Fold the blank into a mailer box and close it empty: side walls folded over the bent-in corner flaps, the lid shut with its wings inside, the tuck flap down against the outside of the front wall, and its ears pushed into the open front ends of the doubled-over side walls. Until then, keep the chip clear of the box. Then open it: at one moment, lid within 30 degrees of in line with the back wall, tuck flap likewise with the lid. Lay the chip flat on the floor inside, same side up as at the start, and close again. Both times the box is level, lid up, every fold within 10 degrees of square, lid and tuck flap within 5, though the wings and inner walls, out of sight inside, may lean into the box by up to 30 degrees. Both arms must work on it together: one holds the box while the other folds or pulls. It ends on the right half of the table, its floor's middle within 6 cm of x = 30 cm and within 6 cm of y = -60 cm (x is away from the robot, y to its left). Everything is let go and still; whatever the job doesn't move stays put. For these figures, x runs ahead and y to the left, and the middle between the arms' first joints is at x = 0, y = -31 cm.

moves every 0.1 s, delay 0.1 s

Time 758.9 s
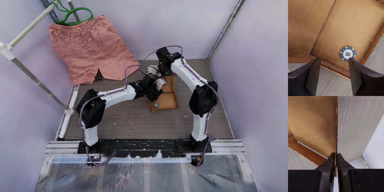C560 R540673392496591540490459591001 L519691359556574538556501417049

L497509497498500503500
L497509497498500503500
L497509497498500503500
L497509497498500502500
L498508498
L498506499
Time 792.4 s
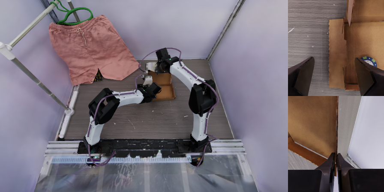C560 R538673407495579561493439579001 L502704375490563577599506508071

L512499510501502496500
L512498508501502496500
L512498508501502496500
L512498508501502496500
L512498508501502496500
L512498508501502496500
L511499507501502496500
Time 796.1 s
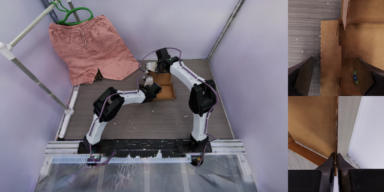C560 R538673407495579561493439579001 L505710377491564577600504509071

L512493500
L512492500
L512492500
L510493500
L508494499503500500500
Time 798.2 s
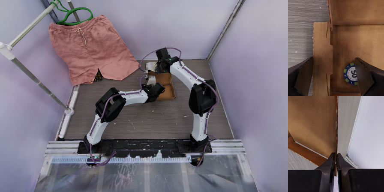C560 R538673407495579561493438578001 L509707378490561579599503509071

hold
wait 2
L501501499
L502501499
L504500499
L505500499
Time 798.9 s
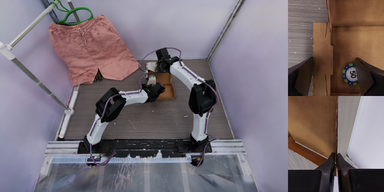C560 R538673407495579561493438578001 L510707378491561579599503510071

L504500498
L503501497
L502502496
L502503496498500502500
L500504495498500503500
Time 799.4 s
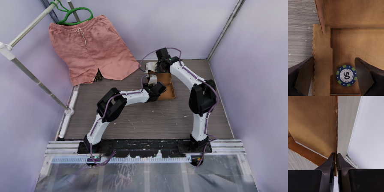C560 R538673407495579561493438578001 L513706379492560580600500510071

L499504495497500503500
L498504495498500503500
L498504496498500503500
L498504495498500503500
L497504496498500503500
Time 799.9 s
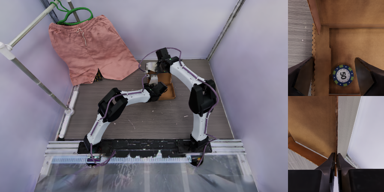C560 R538673407495579561493438578001 L514706379492560579600500510071

L496503495498500503500
L496503495498500503500
L495503495498500503500
L496502496498500503500
L496502496498500503500
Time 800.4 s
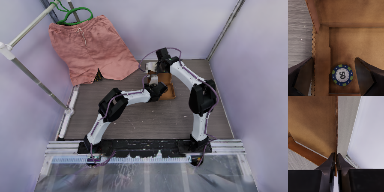C560 R538673407495579561493438578001 L514707378492561579600501510071

L497501498
L498501499
hold
hold
hold
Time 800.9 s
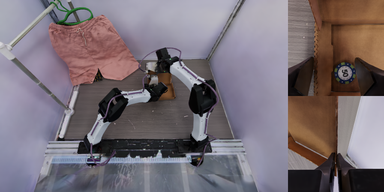C560 R538673407495579561493438578001 L514707378491562578599503510071

hold
L495497500
L490494500501501500500
L485493500501501500495
L480491499501500500495
L484486501502500499490
L488484501502501498490
L491485503502500498490
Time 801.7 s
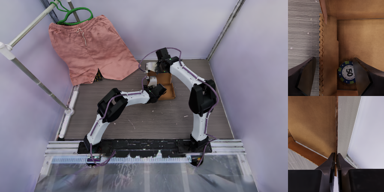C560 R538673407495579561493438579001 L511709376490562577599505509059

L492486504502500498490
L493485505502500498490
L493485505502500498490
L493485505502500498490
L495486505502500498490
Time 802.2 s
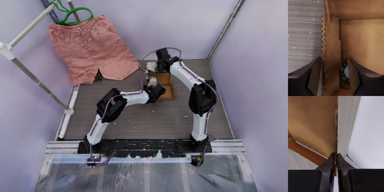C560 R538673407495579561493438578001 L509708376490562578599505509042

L498490503501500498490
L501497501500501499490
L501503498499501500490
L501505497499501500492
L500505498
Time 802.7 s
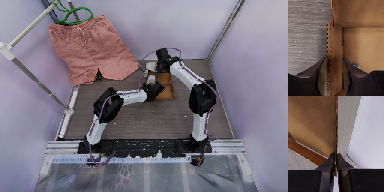C560 R538673407495579561493438578001 L508704377491561579599503510025

L501503499
L502501499
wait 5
L501500501
L501502501
L501504501
L501506501
L500509501
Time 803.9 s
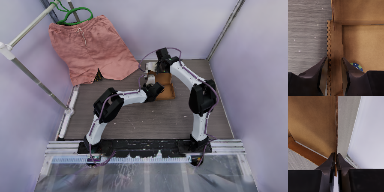C560 R538673407495579561493438578001 L509705377491561579600502509024

L499511500
L499514500
L499516499
L499518499
L498517499
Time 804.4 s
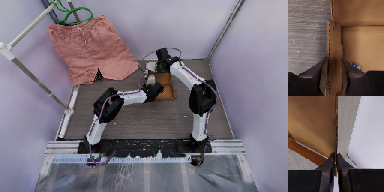C560 R538673407495579561493438578001 L509705377492560579600501509024

L498517499
L497516498498500502495
L495517498498500502495
L495517498498500502490
L494516498498500502491
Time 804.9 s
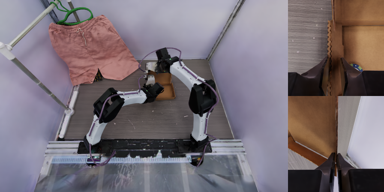C560 R538673407495579562493438578001 L509706377492560579600501509018

L495514499498500502493
L497512499
L498511499
L498511499
L498511499499500501495
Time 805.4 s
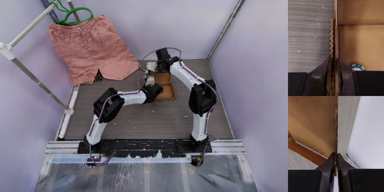C560 R538673407495579562493438578001 L508707377492561579600502509011

L498511499499500501495
L498510499499500501495
L499510499499500501495
L499510499498500501495
L499510499498500501495
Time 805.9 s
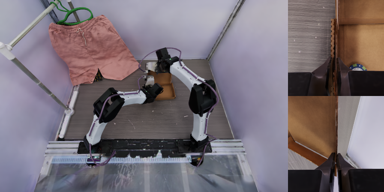C560 R538673407495579562493438578001 L508707377491560579600502509008

L499510499498500501505
L499509499
L499509499
L499509499
L499509499
L499509499
L499509499
L499509499
L499509498
L499509499
L499509499
L499509499
L499509499
L499509499
L499505498
L498501498
L499501498
L499501499
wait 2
R500501498 L499501497
R500501497 L499501495
R500500493 L499501491499499500500
R501500489500501501500 L498501487
R501501483 L498501482
R501501477 L496501477
R501501474 L496501471
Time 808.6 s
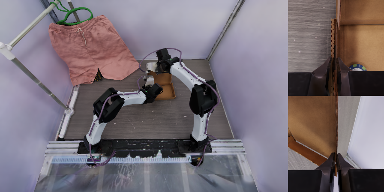C560 R539672405495578562493438578001 L507707377492559580599500511008

R500503473 L497502466497500503500
R501504475 L497501465496501504500
R501504478 L497501467496501504500
R500504480 L497501469496501503500
R500505485 L496501474495502503500
